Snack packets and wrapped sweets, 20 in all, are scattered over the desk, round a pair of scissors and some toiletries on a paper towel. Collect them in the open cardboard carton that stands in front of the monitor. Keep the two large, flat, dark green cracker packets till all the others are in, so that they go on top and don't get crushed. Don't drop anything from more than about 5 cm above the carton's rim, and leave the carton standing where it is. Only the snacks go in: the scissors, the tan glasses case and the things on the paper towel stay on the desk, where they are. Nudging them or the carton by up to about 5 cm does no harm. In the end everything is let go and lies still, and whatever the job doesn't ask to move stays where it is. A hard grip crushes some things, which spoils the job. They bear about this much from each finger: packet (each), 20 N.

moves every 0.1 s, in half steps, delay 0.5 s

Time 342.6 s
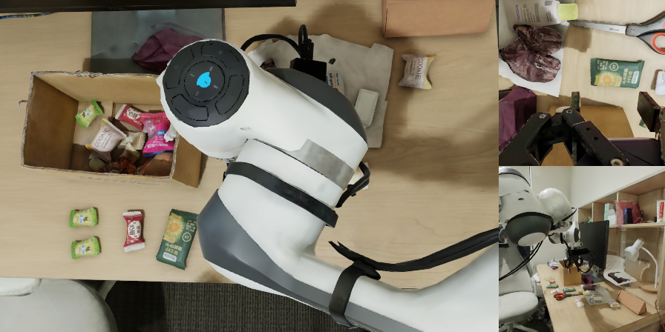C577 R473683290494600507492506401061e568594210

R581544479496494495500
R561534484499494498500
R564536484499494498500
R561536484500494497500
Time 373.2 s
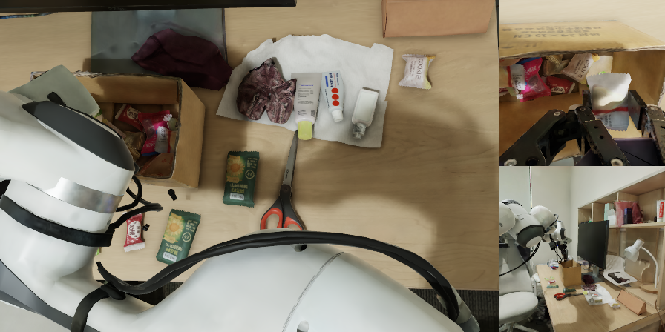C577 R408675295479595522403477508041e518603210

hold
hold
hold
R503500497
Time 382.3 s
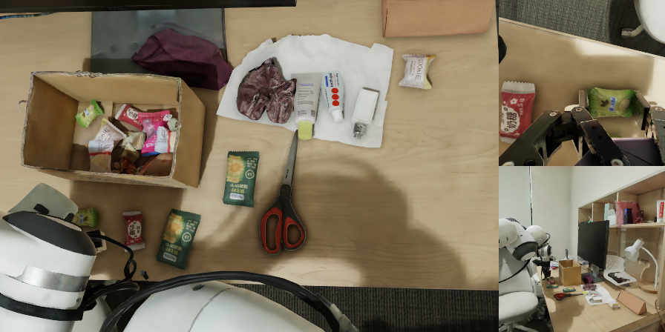C577 R397717255500600500402500480047e502619205

R516362536510500510500
R522352544513500513500
R531352542514500512500
R533356540516498513500
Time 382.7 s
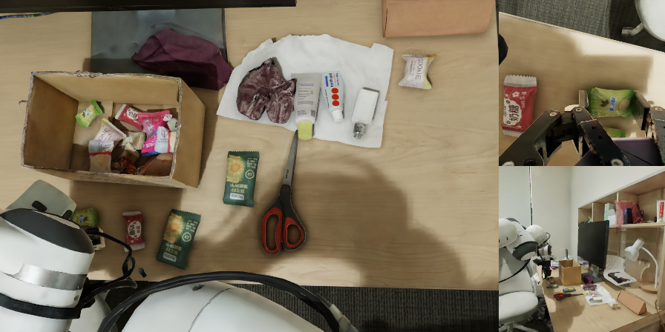C577 R396714257499600501402499480047e502617205

R531362539516498513500
R527386537516498513500
R524406537513498513500
R525438547513496513500
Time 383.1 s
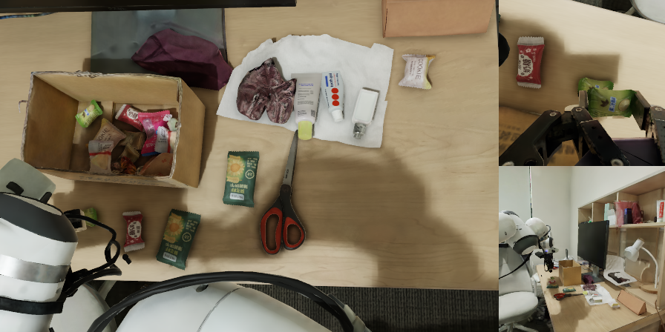C577 R396694266493600507402495481047e506609206

R526460561513496513500
R520478548509496511500
R520492553510498510500
R514498556510498510500
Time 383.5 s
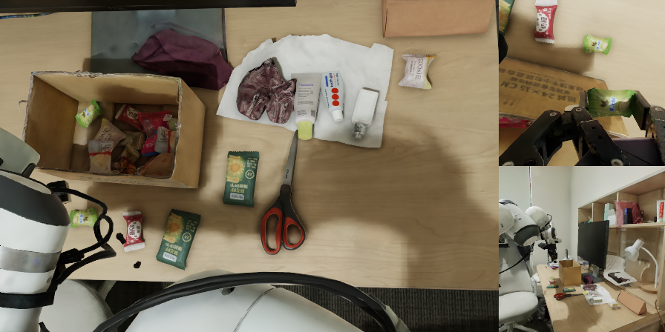C577 R399675274488598515402491481047e512601206

R510502557510498510500
R505502542509498508500
R502510537508498509500
R498514532508498509500
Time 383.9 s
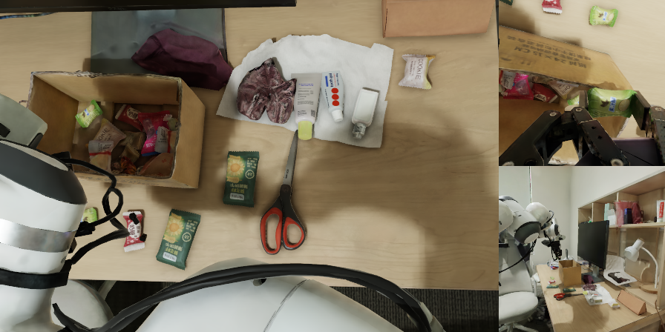C577 R403671283483597519403487480047e515599207

R498516532506498508500
R498516530506500508500
R497512528506500508500
R496510524505500506500
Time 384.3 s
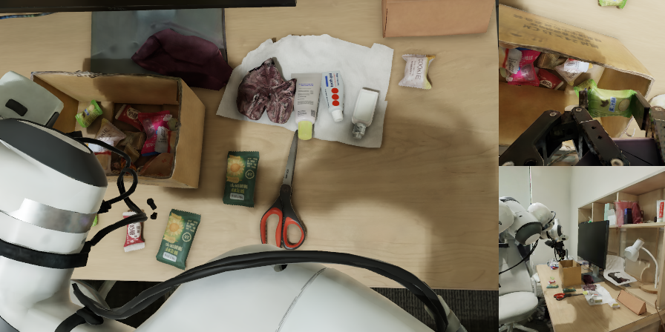C577 R405672289481596522403486479047e517600208

R496510521505498506500
R496510521505498506500
R495510519504498505500
R495506517504500505500
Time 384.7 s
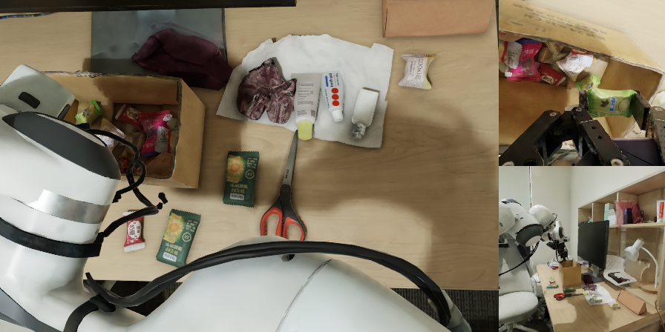C577 R406674293480595523403485479047e517602209

R493502513504500505500
R492498512504500505500
R492496509504498505500
R491496508504498505500
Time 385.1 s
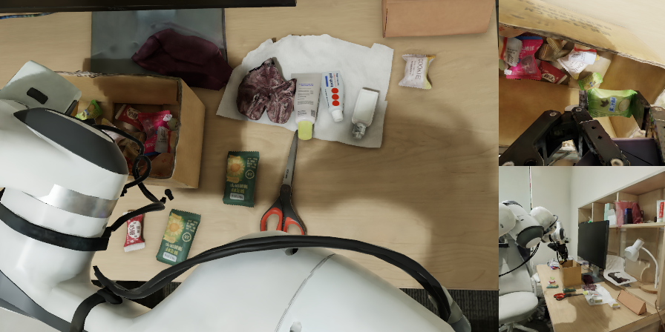C577 R406677295479595523404485478047e517603210

R491498508504500505500
R492498506
R495500504
hold
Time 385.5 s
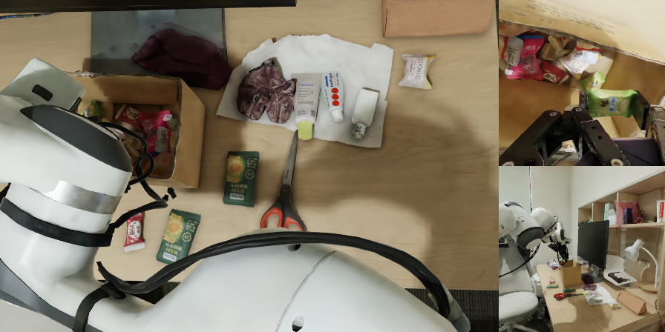C577 R407677295479595523404484478047e517604210

hold
hold
hold
R502498499500502500522
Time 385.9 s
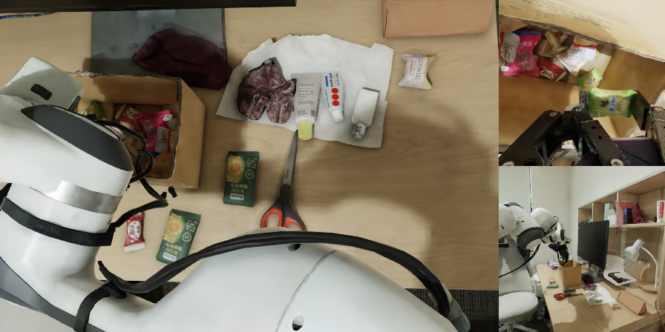C577 R405677296478594525404483477047e517604210

R502498499500502500522
R496486485497502500518
R491476469493502501509
R482468443489504499500
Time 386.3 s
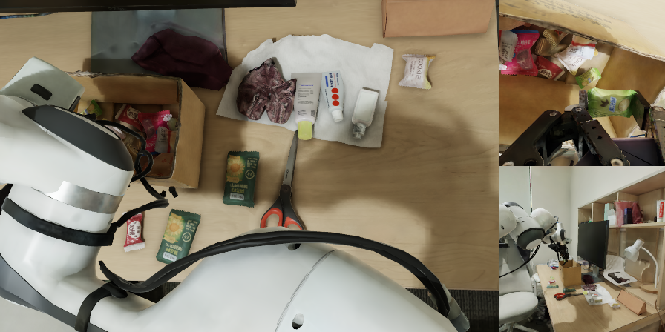C577 R405677296477594525404483477047e517605210

R478464418485506497500
R486470419485504491500
R488482409486506488500
R492492401486506486500
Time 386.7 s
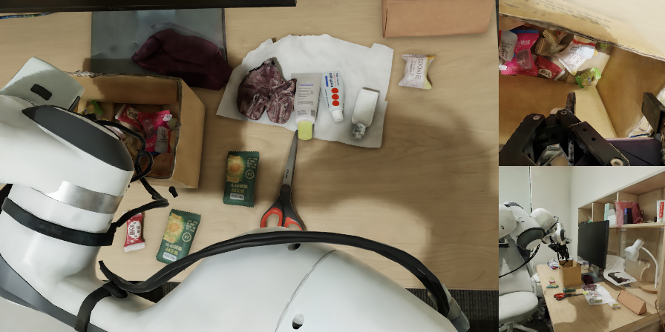C577 R404676295476594524404482478069e517604210

R498498412489506486500
R500514418489506483500
R505526424489508483500
R508552437489508483500
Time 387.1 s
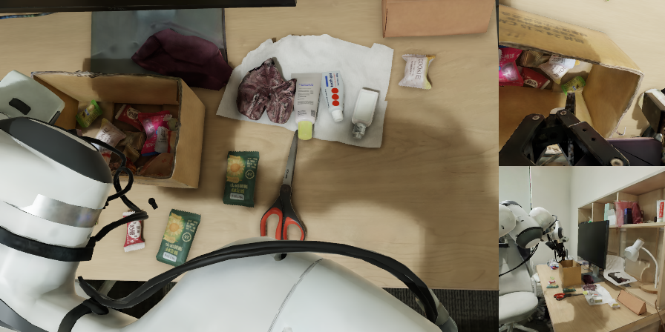C577 R399672288476595521404480480069e515603209

R511572447488508482500
R513576459489508483500
R510586464489508483500
R507584471490510485500
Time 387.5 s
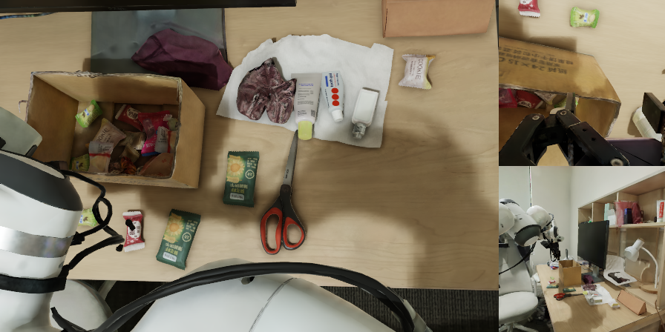C577 R395675276481597517403484484069e512602207

R504578476492510483500
R502562480493508485500
R500550484496506488500
R501540489497506490500
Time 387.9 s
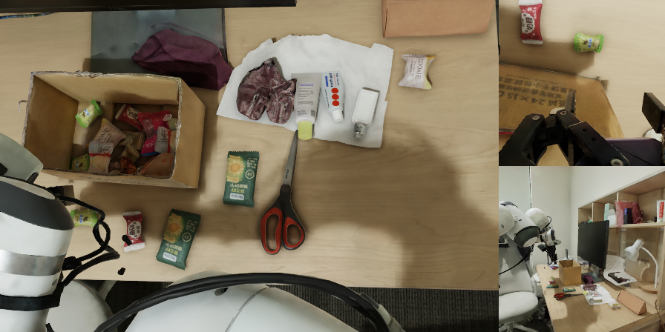C577 R396685271488598515401489487069e509604206

R504534492500504490500
R507530492500504490500
R507524492500504490500
R507516492498504491500
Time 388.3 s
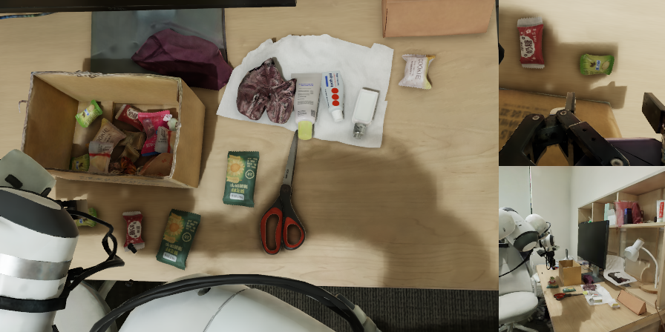C577 R395696269493599512401494490069e505609205

R507514492499502493500
R508514494499502493500
R508518494501502492500
R507520492501502492500
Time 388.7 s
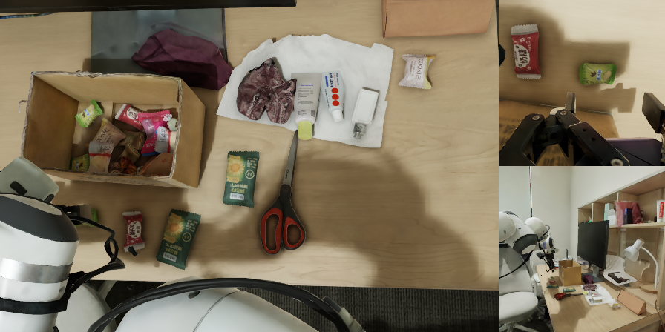C577 R395701268495599513400496491069e503612205

R504514492499502493500
R504510492501502494500
R506504495
R507502497
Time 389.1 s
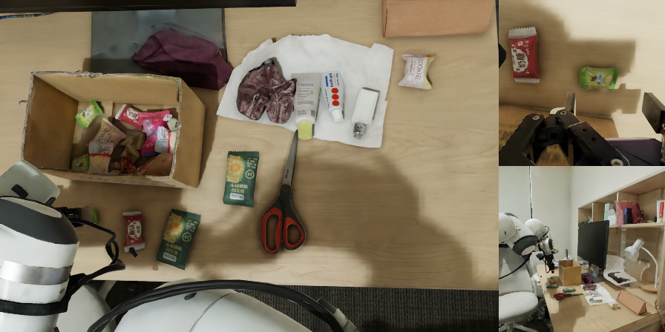C577 R395703268496599513400497491069e502614204

R506502495
R506502495
R506500495
R506500495
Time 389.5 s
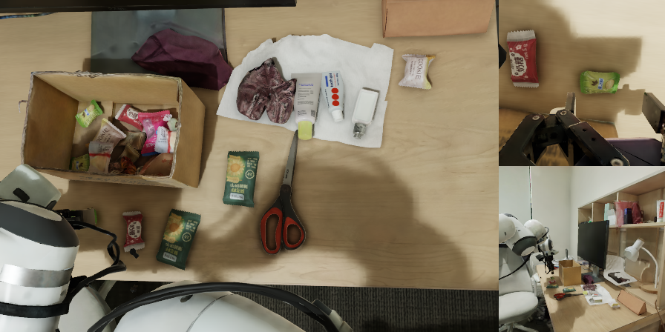C577 R395705267497599514400498491069e501614204

R503498497
hold
hold
hold
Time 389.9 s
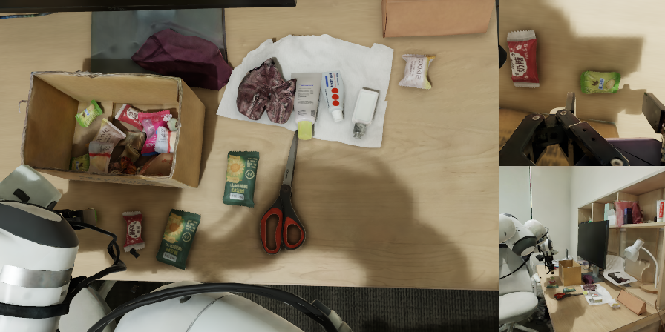C577 R395705267498599514400499492069e501614204

hold
R497520505493500501500
R493536511487500500500
R488542510484500503500
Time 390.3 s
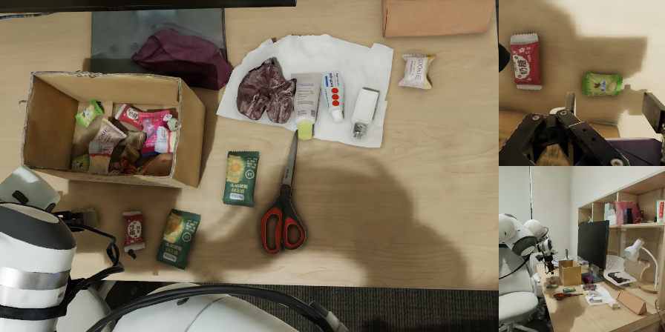C577 R395705267499599514400500492069e501614204

R485548507487498503500
R487546506490496503500
R490540503493496503500
R491532502493496503500
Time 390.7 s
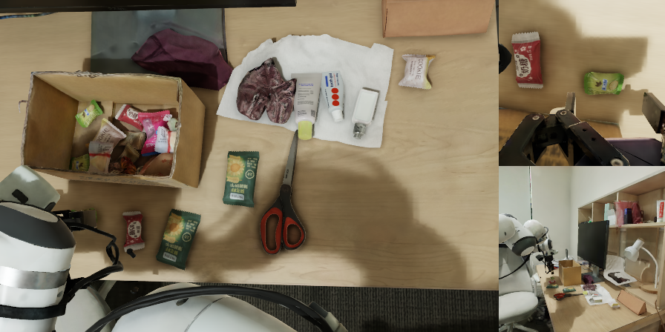C577 R396706267500599513400501494069e500616203

R493526501494496505500
R496518501495494504500
R497516500495494504500
R497516500495494504500
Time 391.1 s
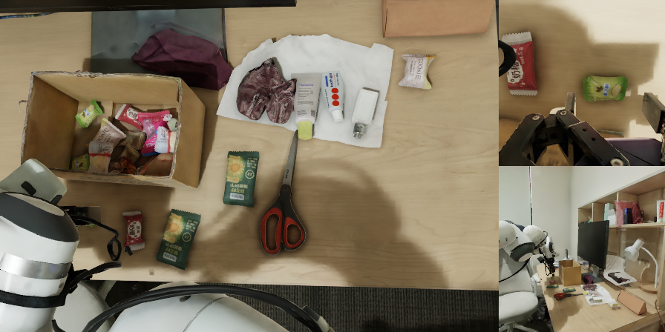C577 R395712269501599510400501495069e496623202

R499516498494494502500
R502516496494494502500
R500512497494494502500
R500510497494494502500
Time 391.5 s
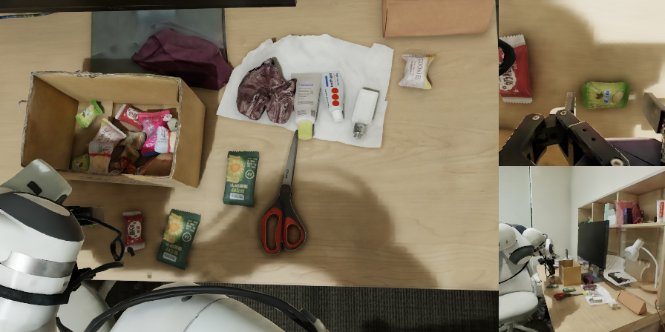C577 R395715269501600509400501495069e495625201

R497506497494494502500
R497506497494494502500
R497506497494494502500
R499506496494494502500
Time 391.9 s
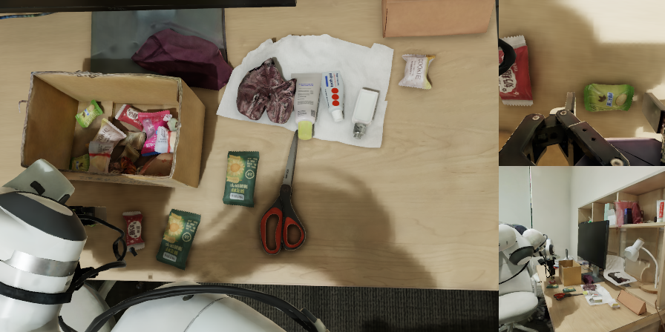C577 R396716269501600509400502496069e495626201

R497506497495496504500
R499504498
hold
hold
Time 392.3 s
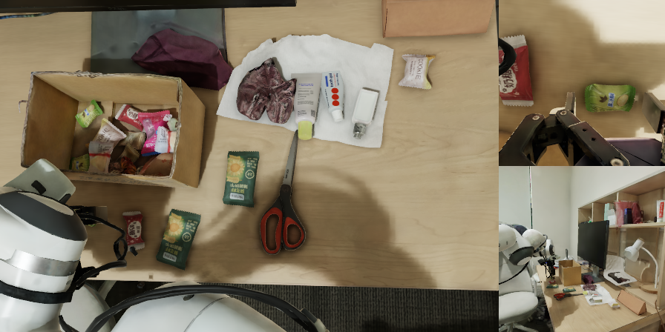C577 R396717269501600509400502495069e495626201

hold
hold
R498500501501500502478
R498500501501500502478
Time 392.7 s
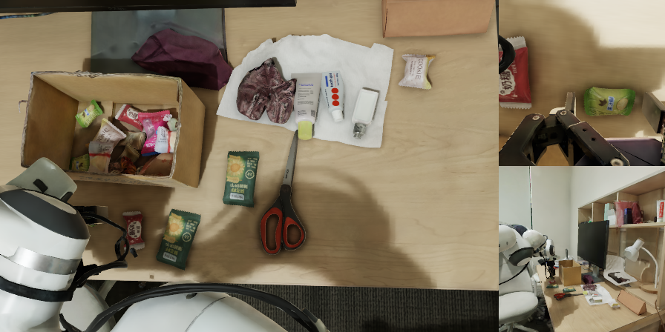C577 R395717268500600507400501493069e495627201

R497500500501500502481
R499500498500500500491
hold
hold
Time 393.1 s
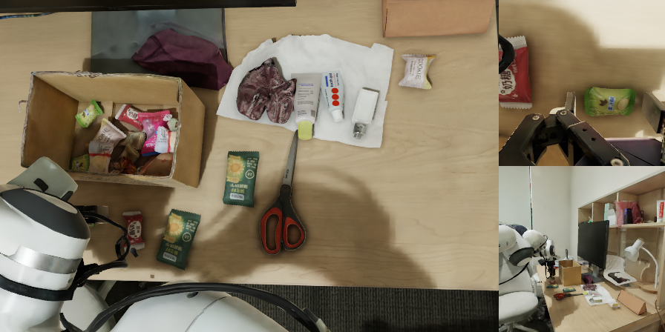C577 R396717268500600506400501493066e495627201

R499488498
R499476498
R500450500501500502500
R503422503
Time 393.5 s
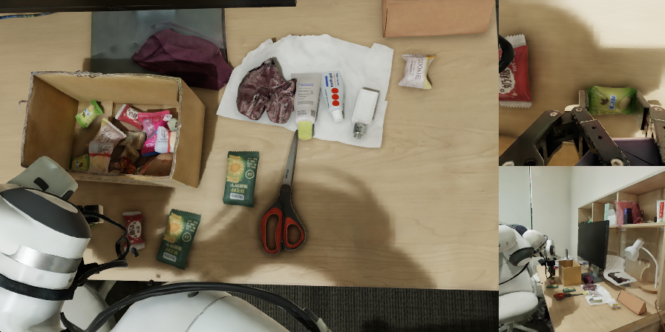C577 R395717268500600507400500493047e495626201

R508388507504500505500
R513364507508500507500
R519352508509500508500
R525350508511500507500
R528356509512502508500
R529362510512504508500
R530386515511504507500
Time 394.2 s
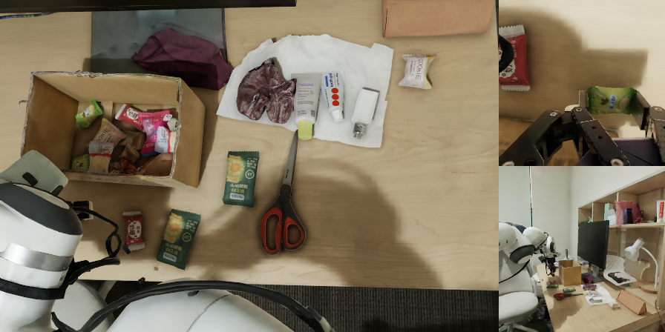C577 R393703271494599509400495492047e499619203

R531408519509504505500
R534438536508504507500
R538460554508504507500
R539482564508504507500
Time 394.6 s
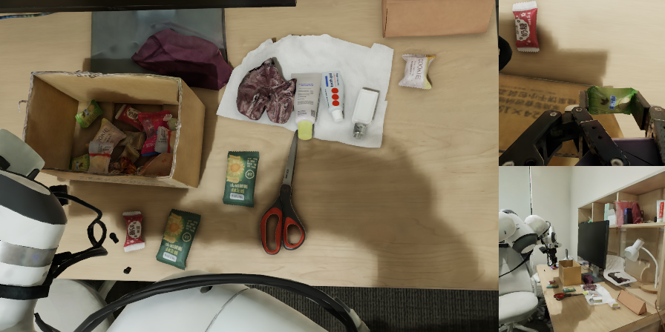C577 R395681275488598514401489490047e506607205

R536492564508502507500
R528498557507500505500
R517500537505498503500
R510510528505498503500
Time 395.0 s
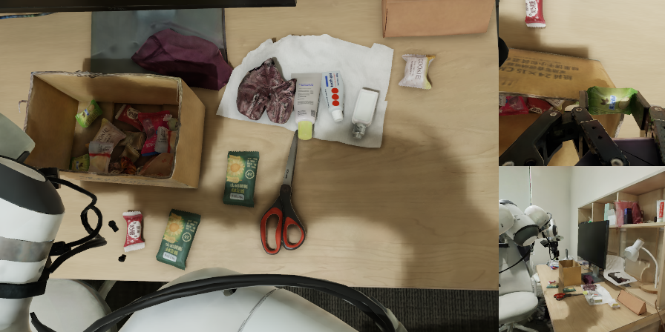C577 R398672280484597517401486491047e511602206

R504514525505498503500
R506516523
R506516523
R506514521
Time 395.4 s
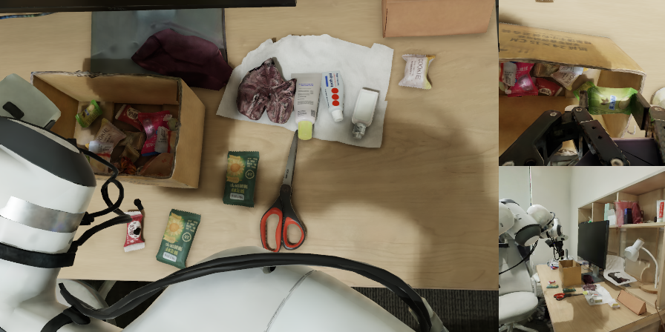C577 R403671289481596520402483492047e514602208

R506512521
R504512520506500501500
R505512522507500499500
R504510520506500498500
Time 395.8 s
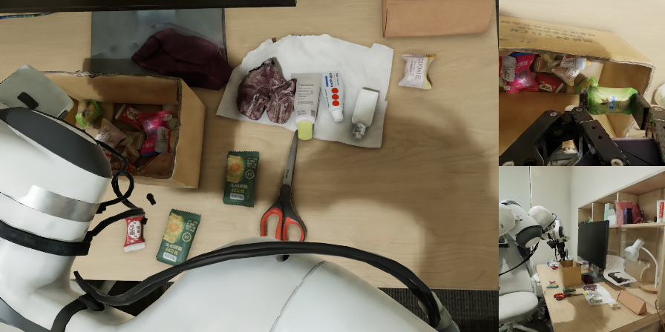C577 R404673292479596520402481491047e515603209

R504506517
R501502514
R500498516
R500496516
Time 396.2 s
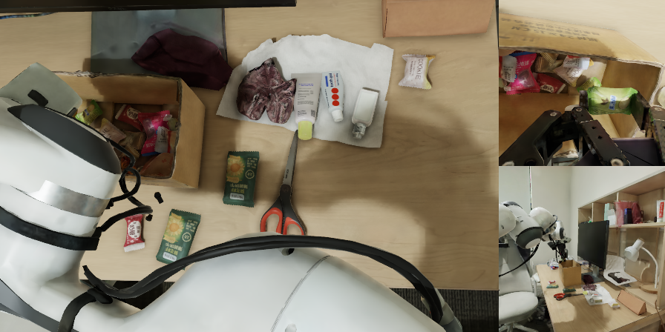C577 R405676293479596520402480491047e516604209

R498496514
R498498510
R497500505
R496502501
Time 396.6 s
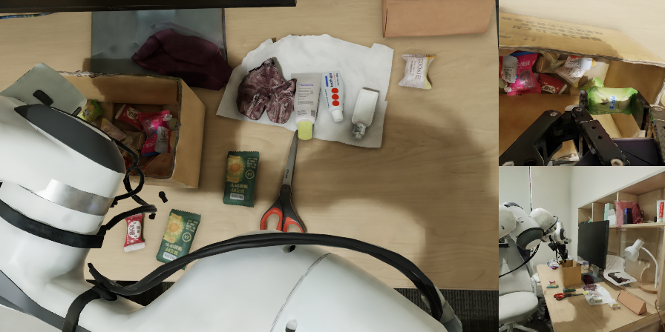C577 R405677293479596520402481491047e516605210

hold
hold
hold
hold
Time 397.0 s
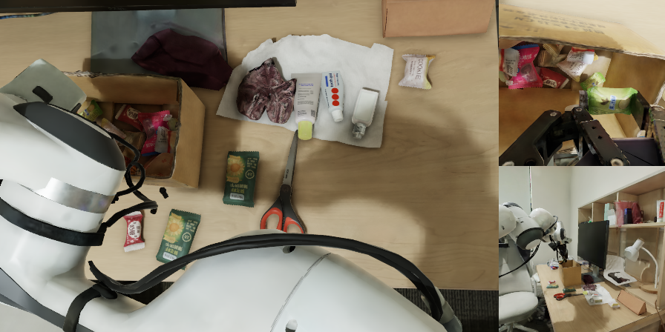C577 R406676295480595522402481491047e515605210

hold
hold
hold
R502498499500500500516
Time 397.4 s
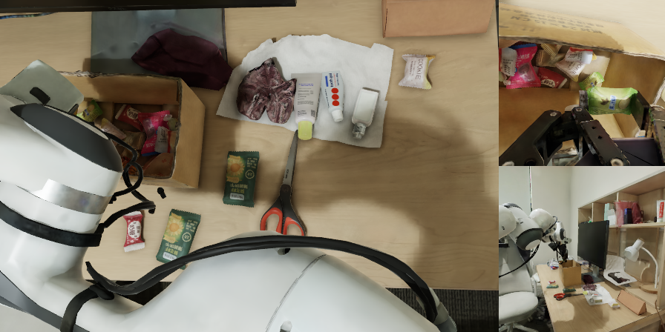C577 R405677295480595523402481491047e515605209

R502498499500500500516
R507486487497500500513
R511472473496500498500
R523466446492500493500
R536462420487502490500
R550474396483502485500
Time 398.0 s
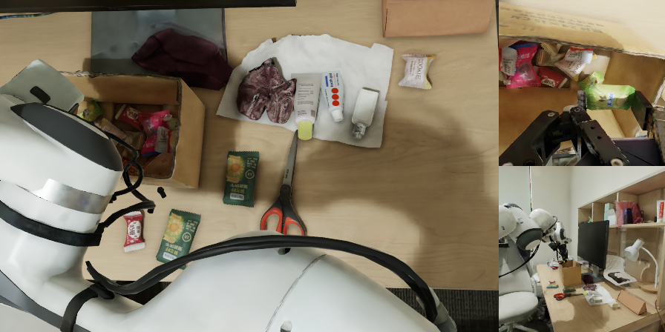C577 R405676295480595523402481491059e515605209

R561486384482504484500
R561496391485506484500
R561514400486508483486
R558530407486508483486
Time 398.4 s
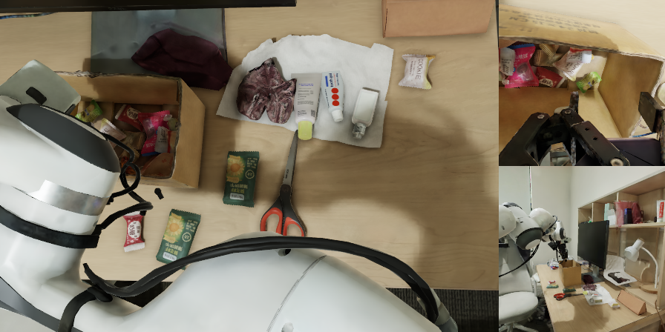C577 R404674292480596521402481490063e516603209

R552552417485508484489
R546568427483508483500
R542570438485508484500
R536578446485508484500
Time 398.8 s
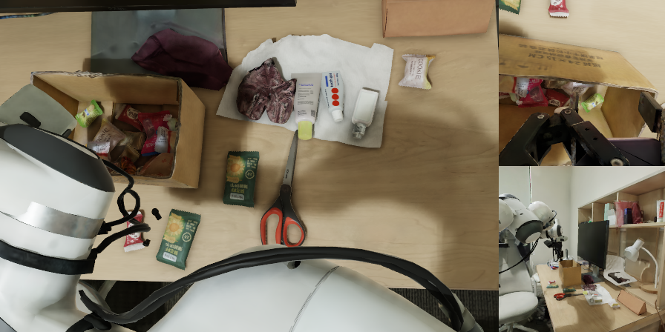C577 R409673281484598515402486490060e520597209

R528580449484508487500
R521576452484508487500
R516560459487508490500
R511548463490508490500
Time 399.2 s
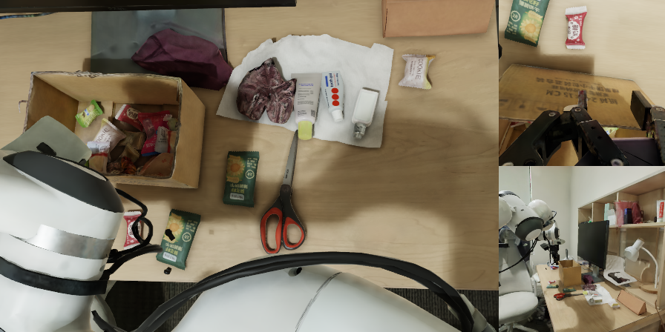C577 R413682272491599509401492492048e523596209

R511536468492508493500
R510528474493508495500
R510524477495506494500
R508520478496506495500
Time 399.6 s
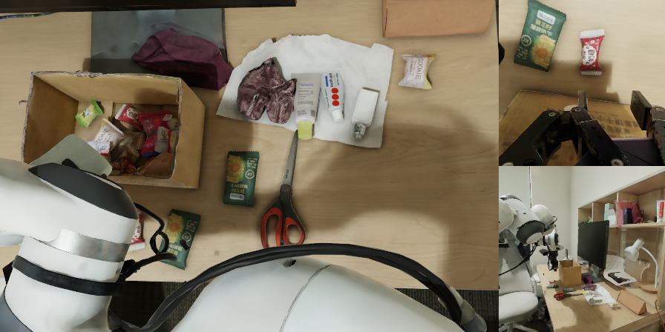C577 R416695268497600504400497492048e522599210

R506514479496506495500
R505512481497506497500
R505512481497506497500
R505514481499506498500
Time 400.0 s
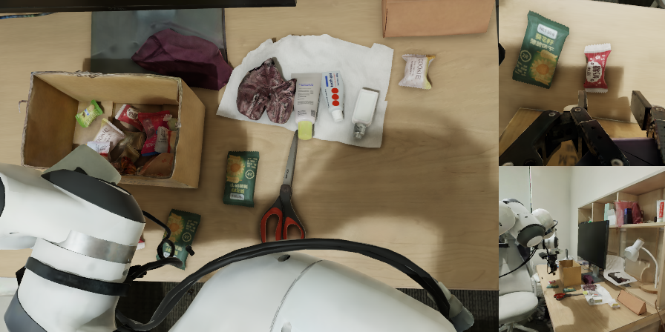C577 R417701265498600501400499493048e521602211

R505516481499506498500
R503512482500506497500
R503506485502506499500
R500502487502506499500
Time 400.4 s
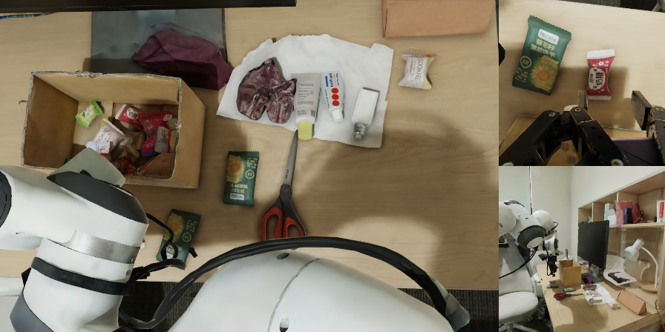C577 R418703264499600500400499493048e521603211

R501498489502506499500
R501498489502506499500
R501498489502506499500
R501498492
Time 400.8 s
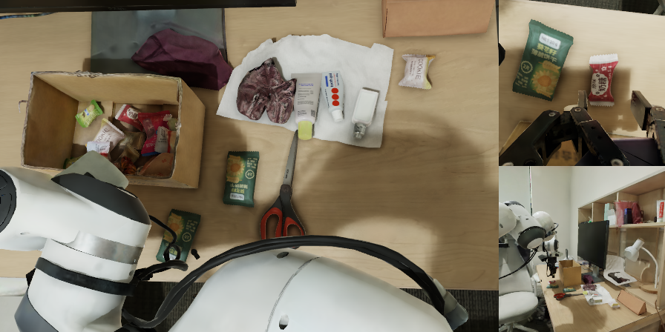C577 R418705263500600499400500493048e521604211

R502496493
R503496497
R506494501
R504494502
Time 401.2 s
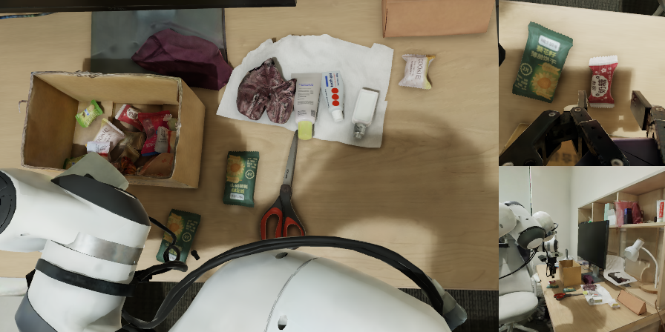C577 R418705263500600499400500494048e521604211

R505494503
R504496502
hold
hold
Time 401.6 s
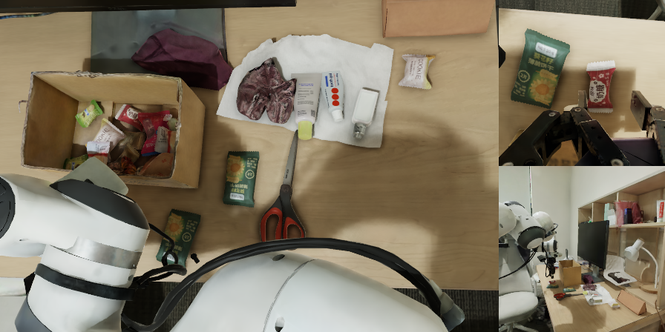C577 R418705262500600499400500496048e521603211

hold
hold
hold
R496520501500500503500
